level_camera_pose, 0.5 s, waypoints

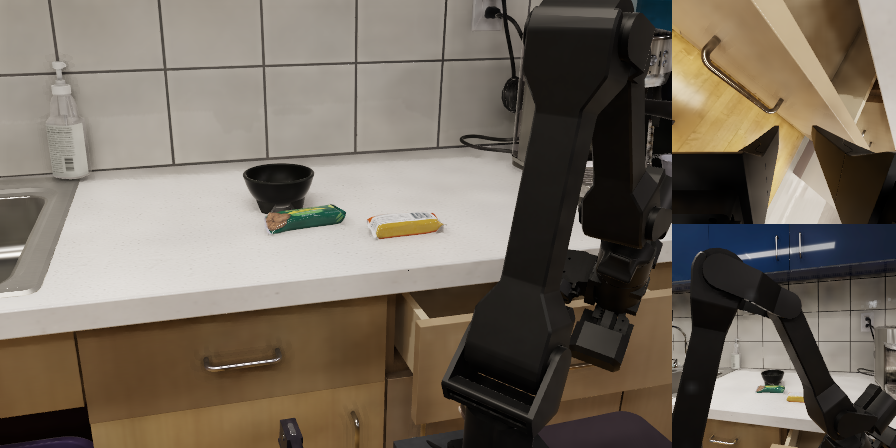R 364 431 793, 22 79 57, 47 -59 65, 30. Camera 572, 0 35 94, 100 0 0
R591608448522579557547441565030

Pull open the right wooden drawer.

R582598459500591541592484535030
